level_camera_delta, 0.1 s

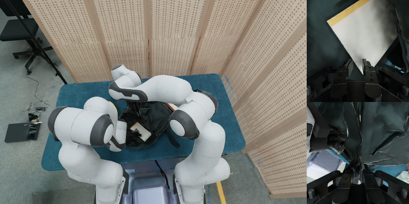R -102 958 500, 29 87 -39, 64 12 76, 9. L -111 1144 412, 63 77 12, 74 -64 22, 21. Camera 1176, 0 85 52, 100 0 0

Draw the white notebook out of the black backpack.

R500500500500500500491 L499500501500500499501
